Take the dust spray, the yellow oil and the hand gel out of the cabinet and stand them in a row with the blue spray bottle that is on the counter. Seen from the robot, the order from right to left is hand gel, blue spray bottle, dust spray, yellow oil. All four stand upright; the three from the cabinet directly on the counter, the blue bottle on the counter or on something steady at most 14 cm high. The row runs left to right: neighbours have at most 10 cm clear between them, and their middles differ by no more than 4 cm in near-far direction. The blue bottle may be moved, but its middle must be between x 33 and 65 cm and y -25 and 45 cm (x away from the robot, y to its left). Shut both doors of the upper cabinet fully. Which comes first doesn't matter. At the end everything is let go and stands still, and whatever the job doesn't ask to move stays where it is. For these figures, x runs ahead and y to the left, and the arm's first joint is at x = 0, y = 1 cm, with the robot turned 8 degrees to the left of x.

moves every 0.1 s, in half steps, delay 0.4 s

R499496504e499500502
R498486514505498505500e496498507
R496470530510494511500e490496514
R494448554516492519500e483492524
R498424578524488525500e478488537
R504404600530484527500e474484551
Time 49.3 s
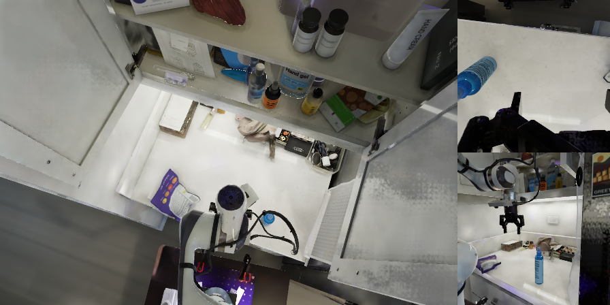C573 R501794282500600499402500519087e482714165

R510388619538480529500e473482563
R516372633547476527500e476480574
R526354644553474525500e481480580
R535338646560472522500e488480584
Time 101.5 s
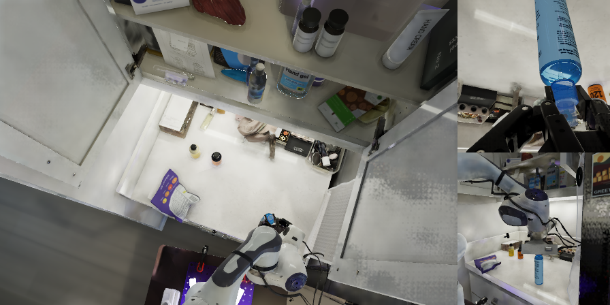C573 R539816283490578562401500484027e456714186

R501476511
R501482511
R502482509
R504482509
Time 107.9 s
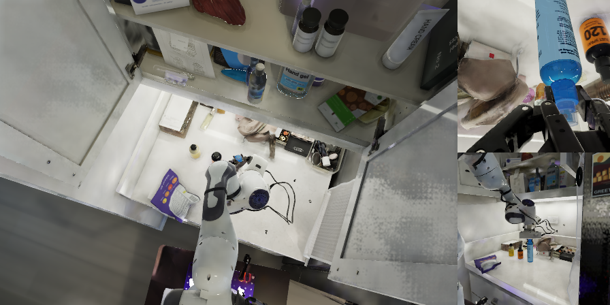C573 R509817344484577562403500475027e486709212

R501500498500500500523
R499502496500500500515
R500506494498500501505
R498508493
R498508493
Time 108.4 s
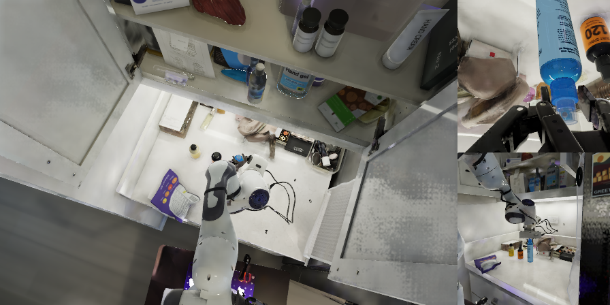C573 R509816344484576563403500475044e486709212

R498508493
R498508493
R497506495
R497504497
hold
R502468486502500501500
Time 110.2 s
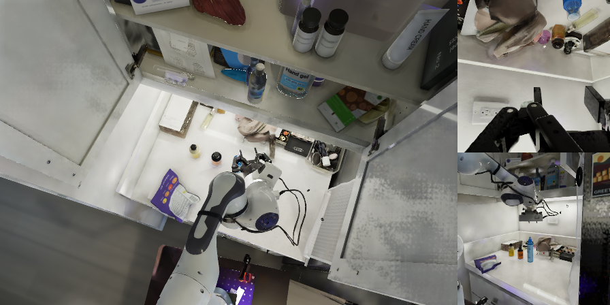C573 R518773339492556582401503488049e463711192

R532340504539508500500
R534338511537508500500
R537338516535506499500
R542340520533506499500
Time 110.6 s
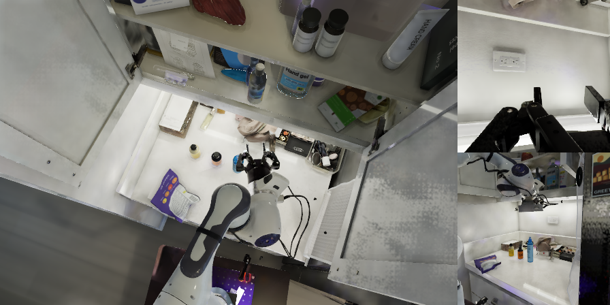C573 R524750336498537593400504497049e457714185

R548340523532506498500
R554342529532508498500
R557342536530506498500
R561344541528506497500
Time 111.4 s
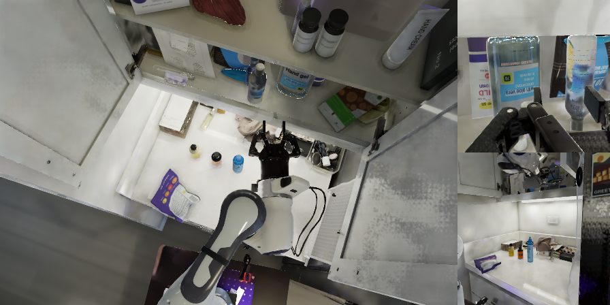C573 R533702338504505600400501504049e459713186

R562366548520504501500
R545410539514504502500
R532448534508504502500
R520476524
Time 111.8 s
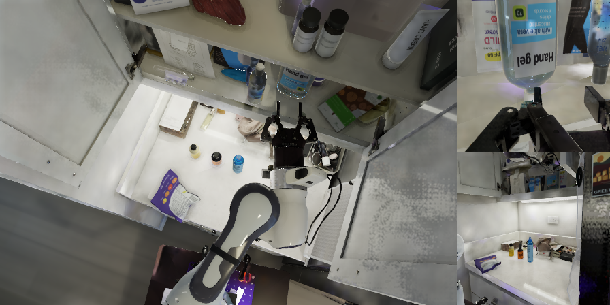C573 R540680342506492600400502506049e466710191

R514488518
R510492515
R509494513
R508496510
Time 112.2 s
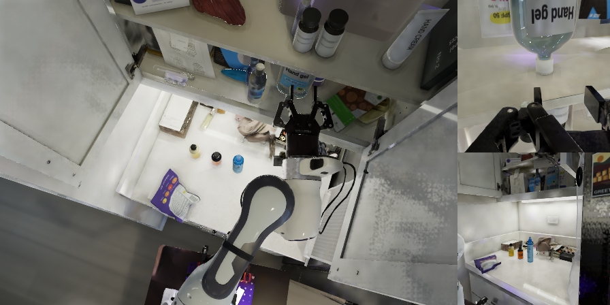C573 R545669345506486599400501506049e472709196

R506498508
R505498503
hold
hold
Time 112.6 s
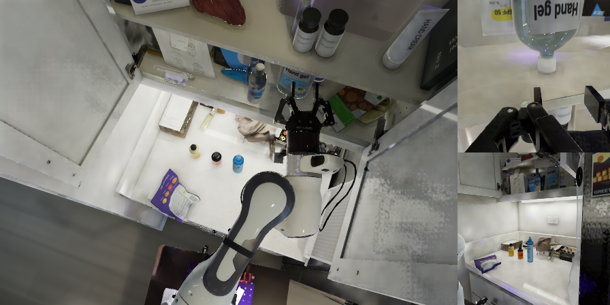C573 R545669346507486599400501507049e473709197

hold
hold
hold
hold
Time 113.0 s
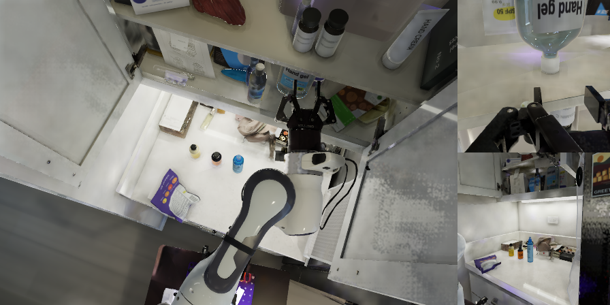C573 R546668347508486599400500508049e474709198

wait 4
R500502525500502500500
R503502551500506500500
R505500576500506500500
R511498590
R518494571
R524492564504502501500
R526490559
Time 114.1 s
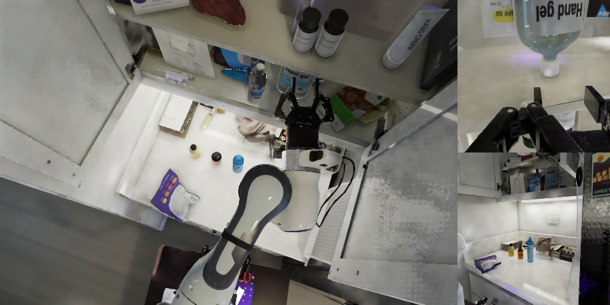C573 R545669351510487599401500510049e476709200

R518490557
R512490547
R509492542
R507494537
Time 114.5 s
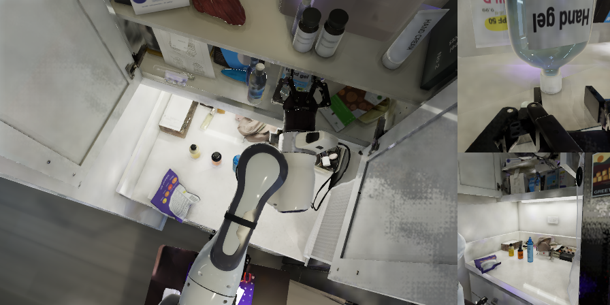C573 R546670361512488599401499512049e483709207

R503496536
R501498533
R501500533
R501500533
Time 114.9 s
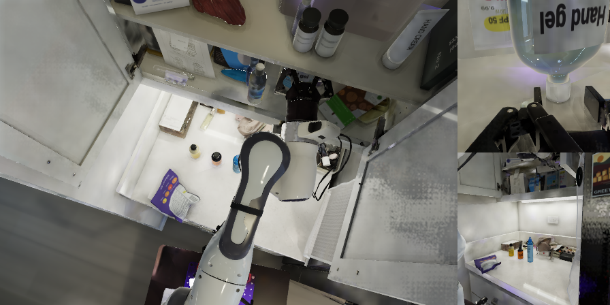C573 R548669366512487598401499512049e489709211

R499500533
R499500527
R499500520
R496502515
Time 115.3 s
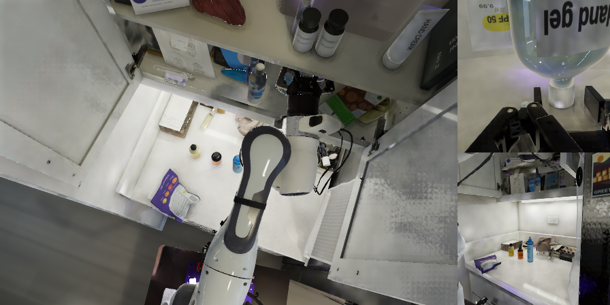C573 R549668369513487598401500513049e492710214

R494502513
R493502512
R493504511
R495504509
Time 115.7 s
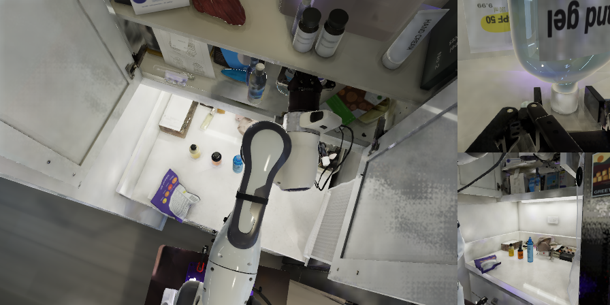C573 R549668371512486598401500513049e494711215

R500502506
R501500504
hold
hold
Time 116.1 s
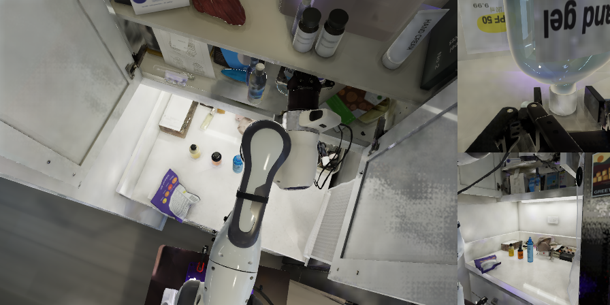C573 R548668372512486598401499512049e495711216

hold
hold
hold
hold
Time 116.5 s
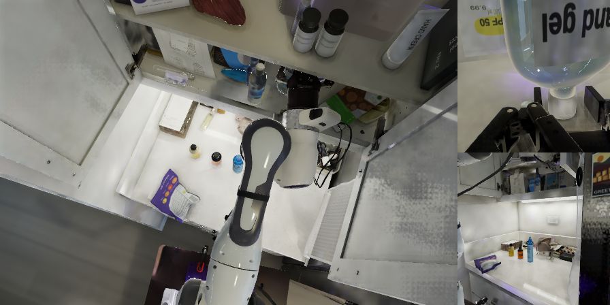C573 R549668373512486598401499512049e495711217

R501502498499500498460
R501502498499500498460
R501502498499500498460
R499502498500500500464
R498502499500500500470
R498502499500500500470
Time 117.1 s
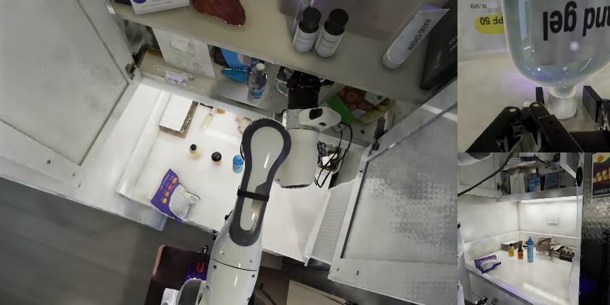C573 R549668373512486598401500512040e495711217

R498502499500500500470
hold
hold
hold
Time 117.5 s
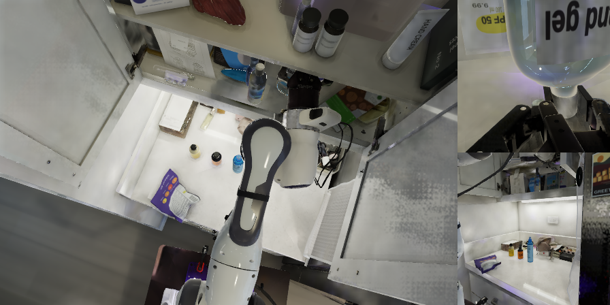C573 R549668373512486598401500512030e495711217

hold
R498488499498500501490
R498474499494500500490
R498474499493500502490
R499476498
R499476496
R499474496
R499474496
R499474496
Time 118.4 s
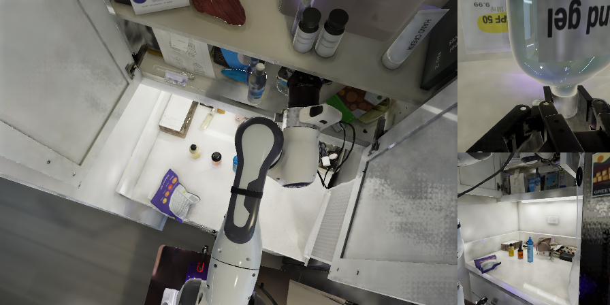C573 R549668373512490599401502512030e495711217

R499474496
R500474494
R498476493
R498476493
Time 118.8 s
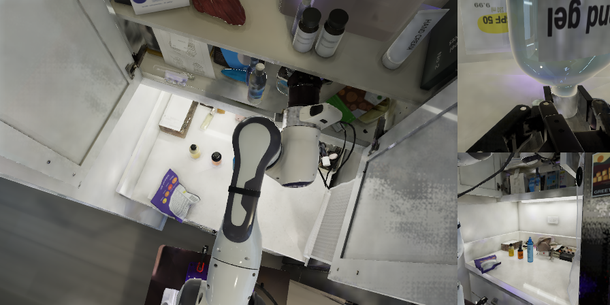C573 R549668373512491599401501512030e495711217

R498476493
R498476493
R498476493
R500476494
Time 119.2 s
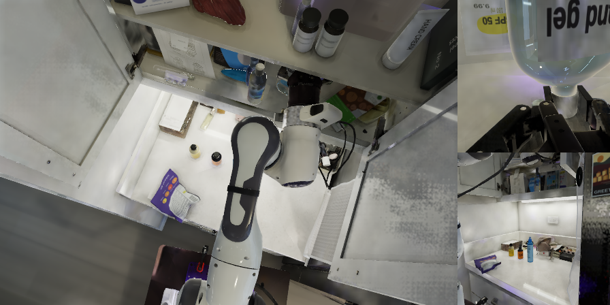C573 R549668373512491599401500512030e496711217

R500476494
R500476494
R500476494
R498482485
R497488474
R495490464
R494492453501500498490
R492492444
R492492436
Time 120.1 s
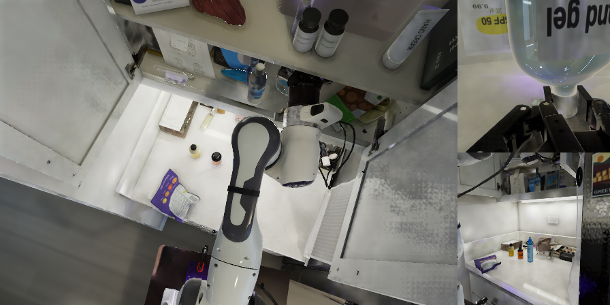C573 R549668373512491599401499512030e495711216

R491492431497504497490
R492492430495506497490
R493492432494506498490
R495492434496506501490
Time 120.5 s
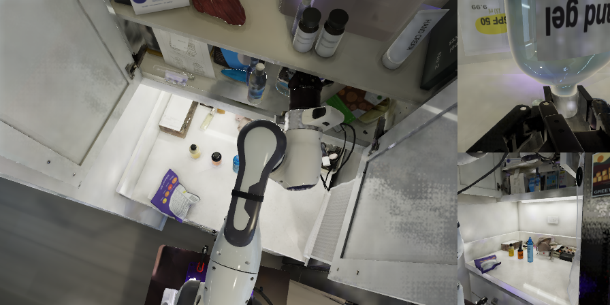C573 R548668371509490599400498509030e493710214

R494492438
R495492441496504501490
R497492443
R499492444
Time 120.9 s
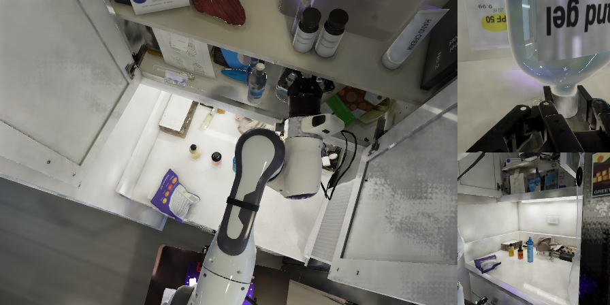C573 R547668365510493599400500510030e489709210

R500492444498506501490
R501492442498506501490
R503490436498506501490
R502486430498506499490
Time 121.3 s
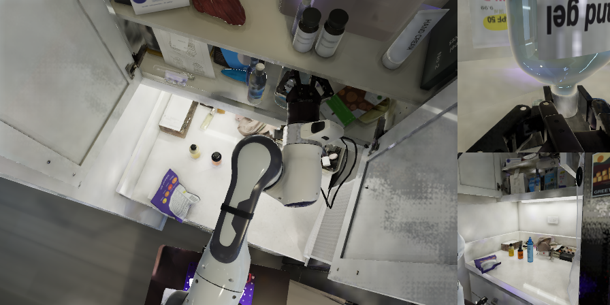C573 R546668361509495599400500509030e485708207

R503482426500506500490
R504478424502508501490
R504466414501508502490
R506456402503508503490
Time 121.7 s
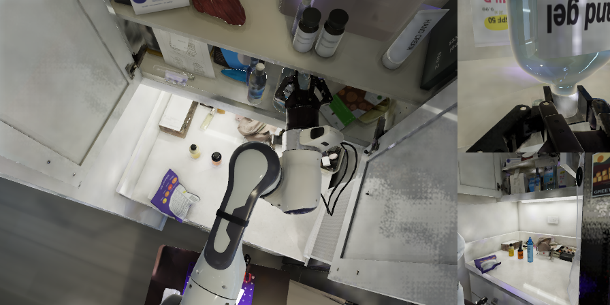C573 R545668357508496600400500508030e481708204

R504452377504510501490
R502450355506512502490
R504450362506514502490
R503456350508514502490
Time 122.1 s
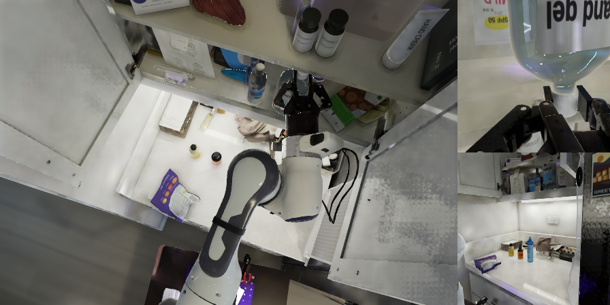C573 R544668353506498600400501506029e477708201

R500496355503510503490
R507568398494508507490
R524642442489504511490
R537654479486504513490
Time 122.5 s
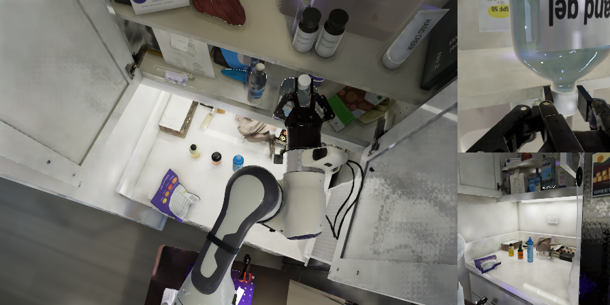C573 R542655338508493599400503508029e470709194

R544644499487504511490
R542650499488502507490
R535658493490500506490
R536646491490502506490
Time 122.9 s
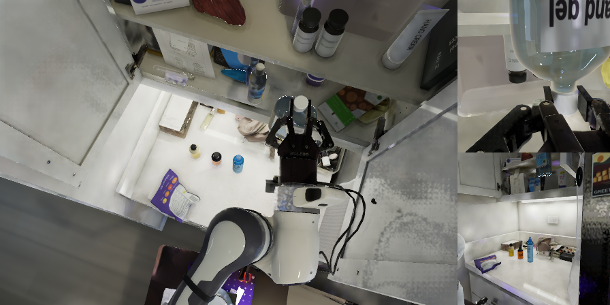C573 R537652323508490599400503508029e461712186

R533658494491502504490
R527668499491500504490
R527652501491500504490
R527662501490500506490
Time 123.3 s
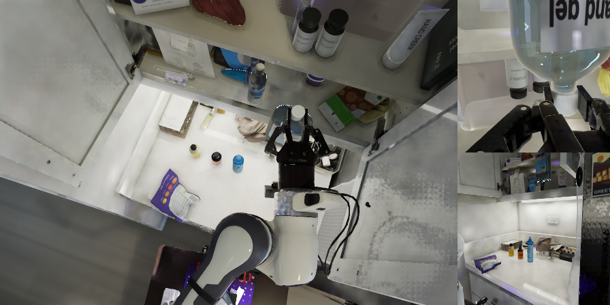C573 R537661323506491599400501506029e459713183

R530644498491500504490
R527654499491500504490
R525668498491498504490
R526652497491500504490
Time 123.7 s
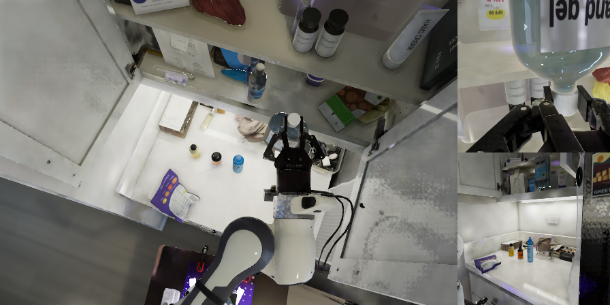C573 R537670323503491600400502504029e458714181

R524660496491500504490
R522642494493502504490
R519652493493500504490
R517666492493498504490
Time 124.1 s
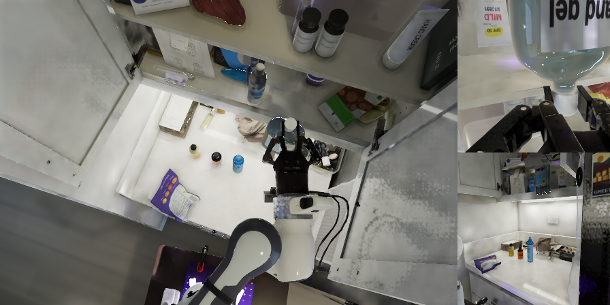C573 R537680325500492600400502501029e458714179

R519650491493500504490
R519658491493500504490
R518640488493500504490
R515652490493498504490
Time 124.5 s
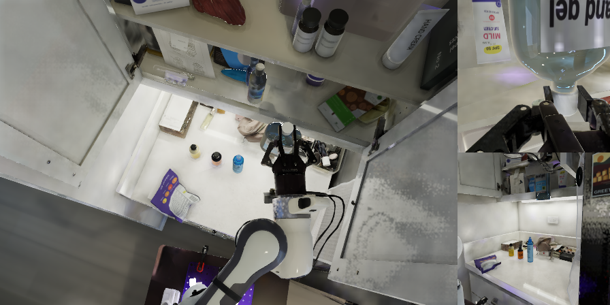C573 R536688326498492600400502499029e458714179

R515664492493496504490
R517648490493498504490
R519658493492498506490
R519640491492500506490
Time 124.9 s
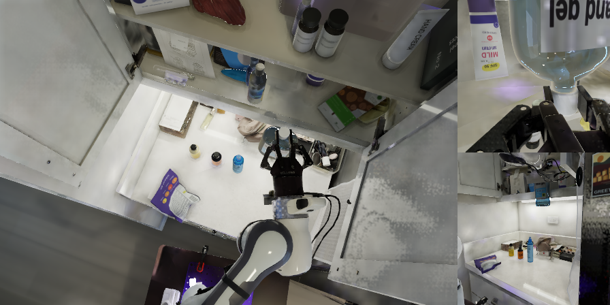C573 R536699326495492600400502495029e458714178

R516652494495498505490
R514664495495496505490
R515648492495498505490
R515656492492498506490
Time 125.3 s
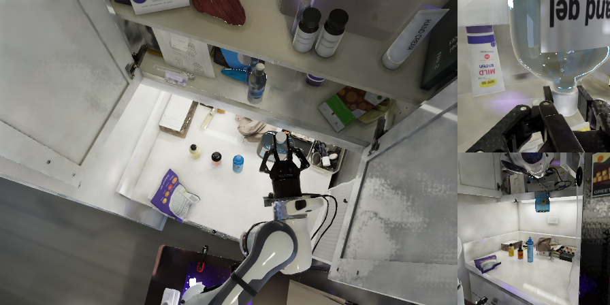C573 R535709327492493599400502492029e460714178

R513636489492498506490
R509646490494496507490
R508658492495494505490
R509644490495498505490
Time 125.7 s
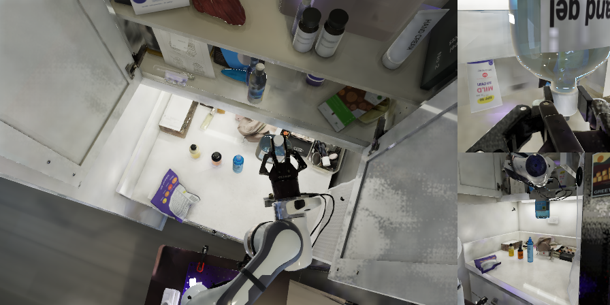C573 R535719328488493599401503488029e462713180

R509654490494496507490
R506634487496498507490
R504644486496496507490
R501656488496494507490
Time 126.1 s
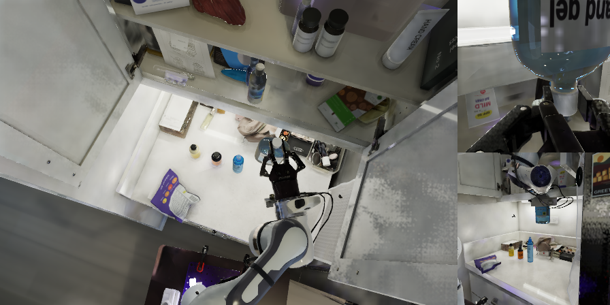C573 R535728330483493598401503484029e465711182

R502640484496496507490
R502648486496494507490
R500628484496496507490
R498640485496494507490
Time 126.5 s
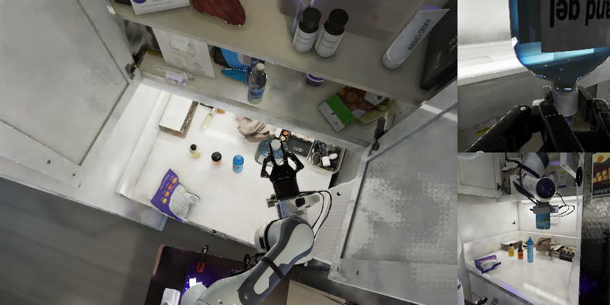C573 R536737331480493598402503480029e469710185

R496652484494492507490
R493666486494488507490
R493646481494492507490
R492622477494494507490
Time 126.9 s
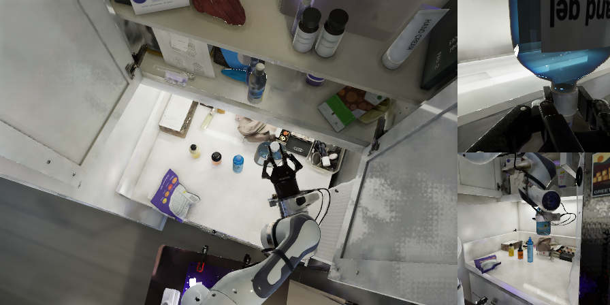C573 R537748333475493597403503475029e477708191

R489622478494492507490
R487630480495488505490
R486648482495486505490
R487638480494488507490
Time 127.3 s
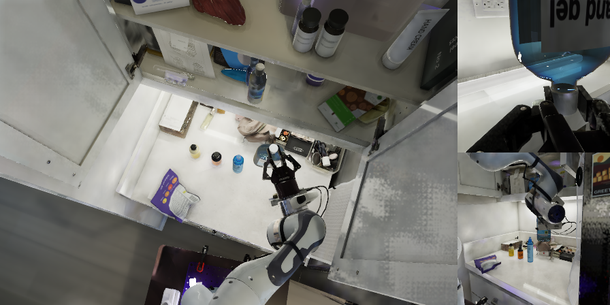C573 R537760335470493595405503470029e484708197

R486642482494490507490
R483642479496490507490
R479638478496490507490
R478618473496492507490
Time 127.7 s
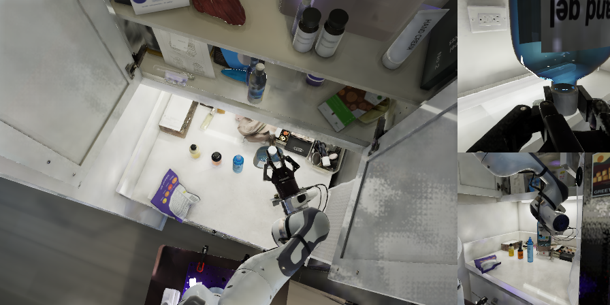C573 R537770337465494593406504465029e492708202

R475608470495494509490
R472598466498496508490
R469592463498496508490
R467586460496498507490
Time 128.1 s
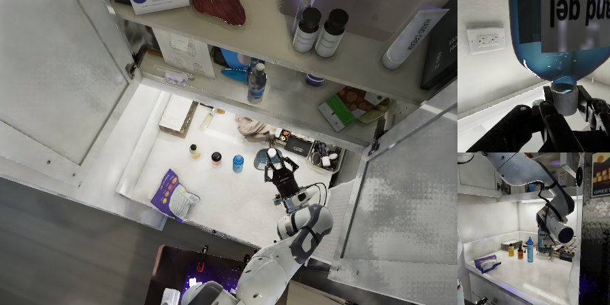C573 R539783339461494592408504461029e501710209

R466580458495498509490
R466568458495498509490
R464564457497498510490
R462562457498498508490
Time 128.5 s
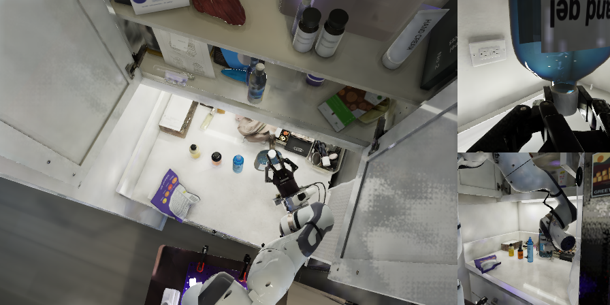C573 R540790340460494592408504460029e507712214

R462564457498498508490
R462566455495498509490
R462564455495498509490
R462558455495498509490
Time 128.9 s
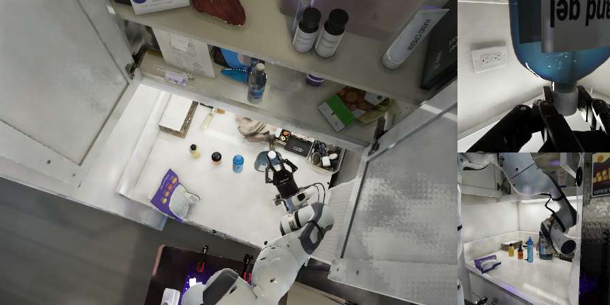C573 R540793340460494592408504460029e509714216

R461552454497498510490
R459548454497498510490
R459546454497498510490
R459546454495498509490
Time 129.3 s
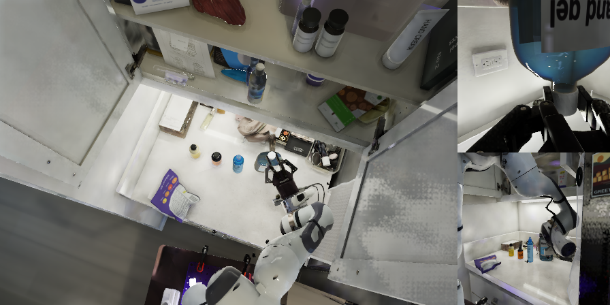C573 R540796340460495592408504461029e510714217

R461544454496498507490
R461546454496498507490
R463542459496498507490
R467536468494498507490
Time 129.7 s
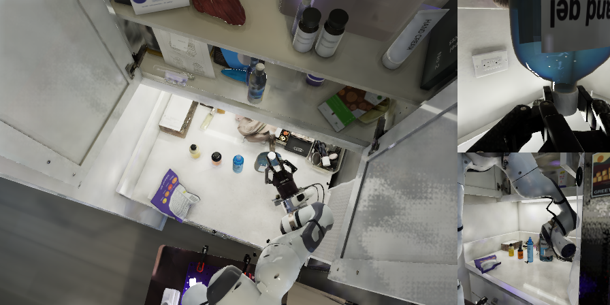C573 R540797340460494592408504460029e511715217

R475526479494500507490
R482514489
R491504495
R495504497
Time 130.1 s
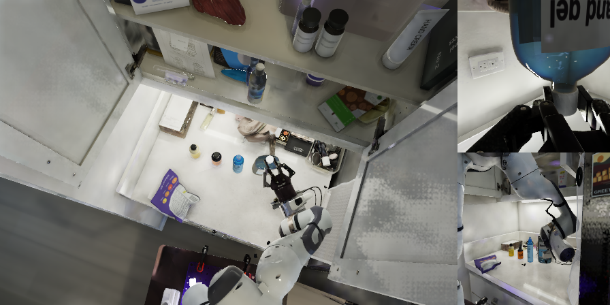C573 R538800336460493591408502460029e511715217

R499504498
R500504500
R502504501
R503504503
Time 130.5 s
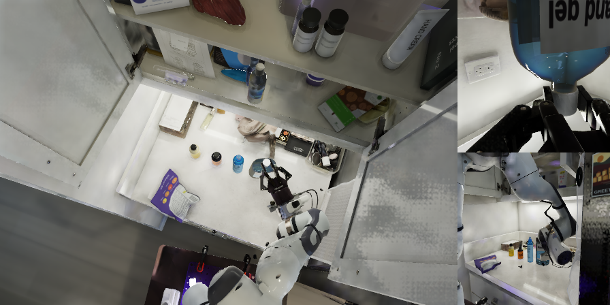C573 R535802335459493591409501459029e511714216

R503504503
R503504503
R503504503
R504504501
